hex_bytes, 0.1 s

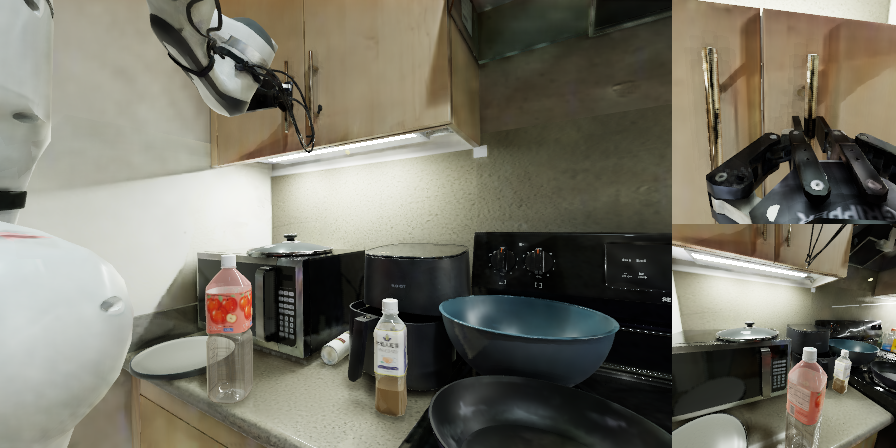R -138 -339 929, 38 18 91, -92 0 39, 20. Camera 316, 0 0 100, 100 1 0

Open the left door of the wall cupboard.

8068057DC80D80D807FFB
